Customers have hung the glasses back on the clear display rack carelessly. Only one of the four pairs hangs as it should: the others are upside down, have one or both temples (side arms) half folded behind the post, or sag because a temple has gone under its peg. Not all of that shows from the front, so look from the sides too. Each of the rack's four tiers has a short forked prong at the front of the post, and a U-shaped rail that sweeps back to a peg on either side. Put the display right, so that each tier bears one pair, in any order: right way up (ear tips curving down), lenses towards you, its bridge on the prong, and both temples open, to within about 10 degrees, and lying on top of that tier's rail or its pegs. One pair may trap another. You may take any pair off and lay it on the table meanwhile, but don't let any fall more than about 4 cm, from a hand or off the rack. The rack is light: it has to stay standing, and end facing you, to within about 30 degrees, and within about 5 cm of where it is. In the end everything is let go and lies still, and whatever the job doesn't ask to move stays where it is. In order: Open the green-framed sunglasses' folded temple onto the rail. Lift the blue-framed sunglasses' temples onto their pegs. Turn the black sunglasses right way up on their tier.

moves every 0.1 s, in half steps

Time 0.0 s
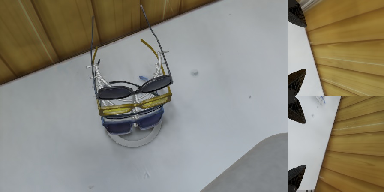C569 R589665353443558558571499571093e595660246 L399665301490557582599502511093e454660197

R490508492501498503477 L513508494504502501478
R478516484505494504477 L523516489508504501478
R454536461509488510480e482502430 L555540470515508499481
R437550444512484515491e487496402 L574556458522510499491e626502404
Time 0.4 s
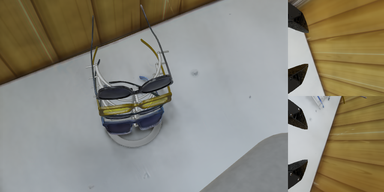C569 R583667351438553558567497574071e592660241 L404666300492550586600503507072e462662193

R426570426509482518500 L592576443525512496500e613478355
R419576421510480520500 L595582433526512498500
R417584416507478522500e541460398 L599592428525512496500
R415586414505478521500e533466429 L604596430523514493500e542444392
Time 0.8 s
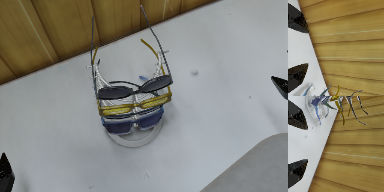C569 R565681335422535552555497584069e596655219 L425679289503527596600503496070e482655165

R413584415505476521500 L607592435523516493500e523456427
R412580419507476522500 L608592438523518493500
R417572427505480523500e503498499 L602584444522516493500
R422570431503482522500e507502511 L592578449522514491500e485504501
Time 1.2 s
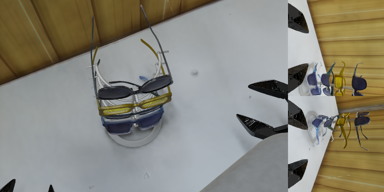C569 R548694320411519541541498591069e597654215 L446693278515507599599502485070e485650158

R445552449502486513500 L565556465515510493500e466506499
R464534469499490508500 L543542481508508496500
R482510490501494504500e515500512 L520512496504504499500
R492506497e519496507 L508506503e487502500
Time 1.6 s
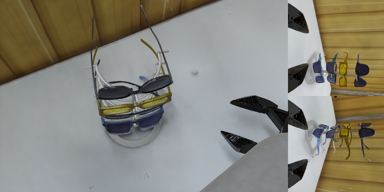C569 R541700315408514536536500593069e597654217 L453700274519502598598500481070e482651158

Le488500498
R501504496
hold
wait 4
L508498507503498503500
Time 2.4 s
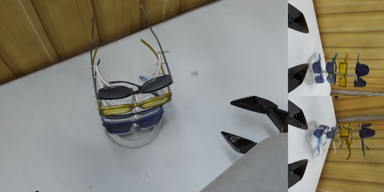C569 R541700315407514535536500593069e599654217 L453700275519501598598501481070e481651158

L514498515504494508500
L535496540505488516500e513506513
L549490559508484526500e521508520
L573486576510482533500
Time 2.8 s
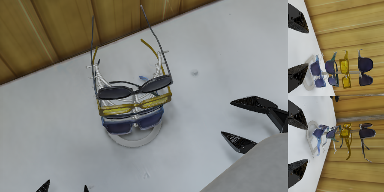C569 R541700315407514535536500593069e599654217 L460699283509500600598518491070e484652160

L573486584511476536500
L578482586508476537505e504512525
L580484587506478538505e495514526
L578478580505482535500
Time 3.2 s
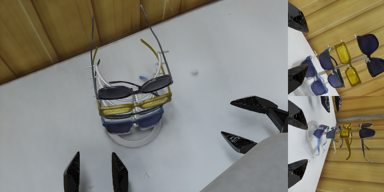C569 R541700315407514535536500593069e599654217 L474698299492497600589545509074e486654166

L570480573504482531500
L548484552504486520500e494514530
L538486536502494511500e488512523
L518496517500498506500
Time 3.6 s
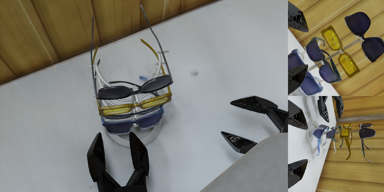C569 R541700315407514535536500593069e599654217 L482696307483494598581556517075e486656171

L508496509
L499498504
L497498503
L497498503
hold
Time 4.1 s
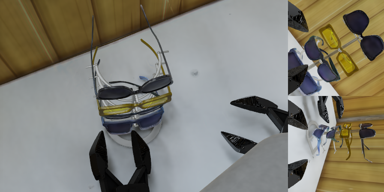C569 R541700315407514535536500593069e599654217 L483695308484493598581556517075e486657171

hold
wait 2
L498500506
L499498510
L496498524e468510514
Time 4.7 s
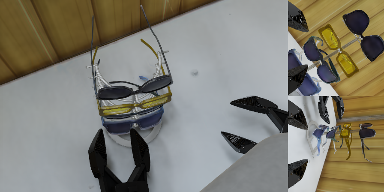C569 R541700315407514535536500593069e599654217 L482695309483494598581556518075e485657172

L495498534e458514524
L501494534
L503498528
L500502519e469508517
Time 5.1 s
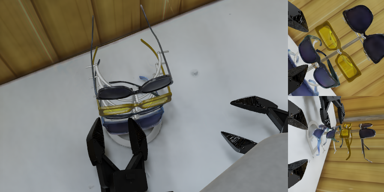C569 R541700315407514535536500593069e599654217 L481695315483493598581556518075e480659176

L500500513e459508514
L506498506499504502483
L506498502500504500483
L502498501500502500486
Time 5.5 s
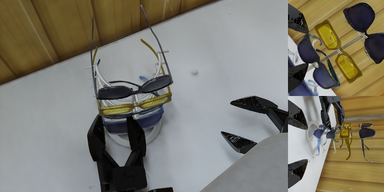C569 R541700315407514535536500593069e599654217 L481695317484494598581556517069e476660178

L502498501500500500489
L502498501500500500489
L503500499500500500489
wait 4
L502498501
L502496501
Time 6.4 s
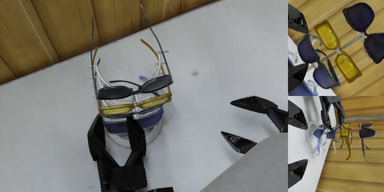C569 R541700315407514535536500593069e599654217 L481694317484494598581557517069e475660178

L503490499503500499490e470502502
L504486495e461500502
L506484496504504501490
L504484495
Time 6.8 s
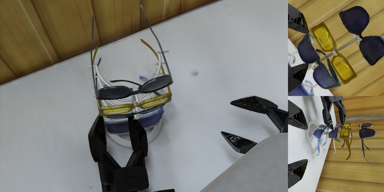C569 R541700315407514535536500593069e599654217 L482692316484492598581556518069e470660177

L501492490
L503494486502500501490e472498497
L506504477e468496493
L509502480
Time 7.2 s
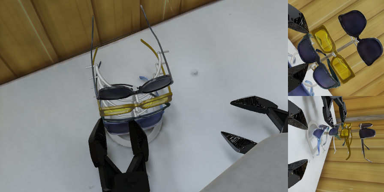C569 R541700315407514535536500593069e599654217 L483691313484491598581555519069e467660176

L505498487
L502502488
L501506490
L500506494e486498497
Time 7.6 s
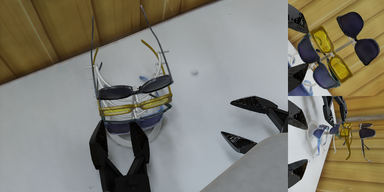C569 R541700315407514535536500593069e599654217 L483691312484491598581555519069e466659176

L499506496e487498500
hold
hold
hold
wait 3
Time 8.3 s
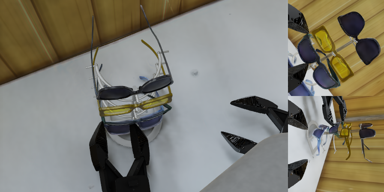C569 R541700315407514535536500593069e599654217 L483691311484491598581556518069e465659176

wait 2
L496500494501500503490
L490500492502500505490
L478500484508500507490
L468500476511498510490
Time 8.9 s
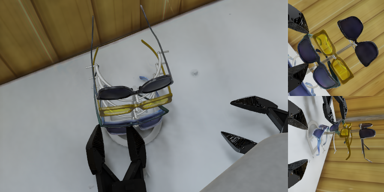C569 R541700315407514535536500593069e599654217 L480690309484486598579557521069e463659175

L459506473508498509490
L457508472504498506490
L455510470
L458514469e469486481
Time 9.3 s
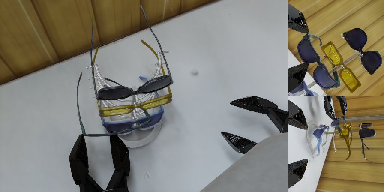C569 R541700315407514535536500593069e599654217 L472690304483481597577559525069e458657174

L467516472494500498490
L478514478494500498490
L499506489495500496490
L516504497495500496490
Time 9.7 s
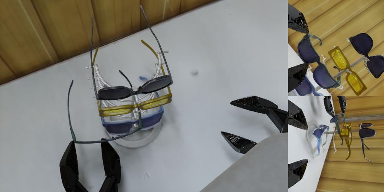C569 R541700315407514535536500593069e599654217 L469692302483484597577559523069e455656171

L536500506491500495490
L551498511489500494490
L559494520490500492490
L558496528489500494490
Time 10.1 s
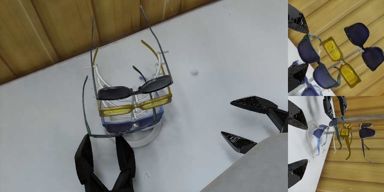C569 R541700315407514535536500593069e599654217 L477692306483492598579559519069e460657171

L545494528491500495490
L533492526495500496490
L518492521
L511490517
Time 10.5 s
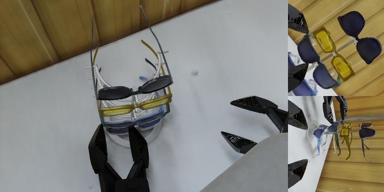C569 R541700315407514535536500593069e599654217 L483691310483496598580558517069e464658173

L506494508
L503496503e492500504
Le492500504
hold
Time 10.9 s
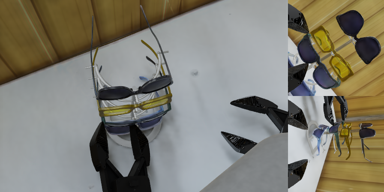C569 R541700315407514535536500593069e599654217 L483690311483496598580557517069e464659174

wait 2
L499502502
L497504503501498498490
L495504509
L495502515503498497490
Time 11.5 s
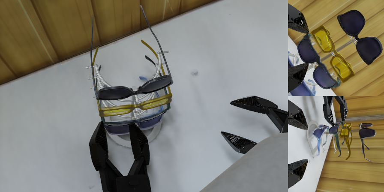C569 R541700315407514535536500593069e599654217 L483691312482495598580557518069e464659175

L495502521507498498490
L493504521506500500490e486508533
L495508520e481506531
L498508518503502503490
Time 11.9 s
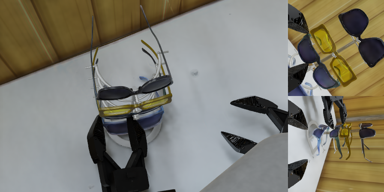C569 R541700315407514535536500593069e599654217 L481692315482492598581556520069e462660180

L500514513
L497518508497500501490
L501514504
L501510503
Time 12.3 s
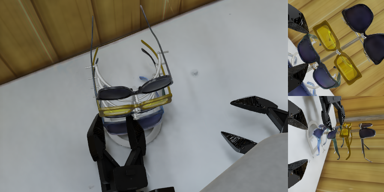C569 R541700315407514535536500593069e599654217 L481694317482492598580557519069e462661182

L501506503
Le491500508
Le492500506
hold
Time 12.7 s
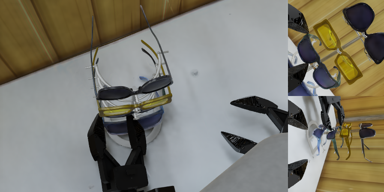C569 R541700315407514535536500593069e599654217 L481695317482492598580557519069e461661184

hold
hold
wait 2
L501500498499500502514
L501500498499500502509
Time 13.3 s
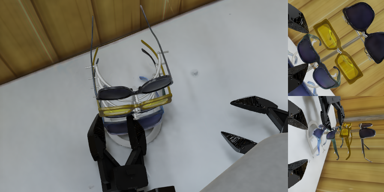C569 R541700315407514535536500593069e599654217 L481695317482492598580557519073e461661184

L500500500500500500506
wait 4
L501500498
L500500494
L503502486
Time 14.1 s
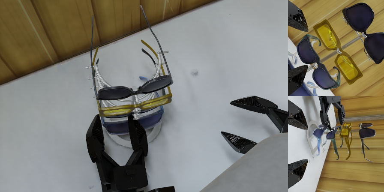C569 R541700315407514535536500593069e599654217 L481694317482492598580557520077e461660183

L505504479
L509506467
L510504459
L510504465
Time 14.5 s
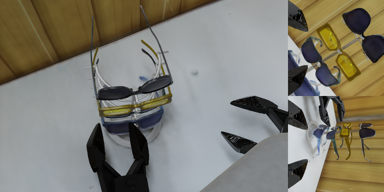C569 R541700315407514535536500593069e599654217 L482694312482492598579557520077e460660180

L507504473
L505502485e491496495
L503502491e492498499
hold
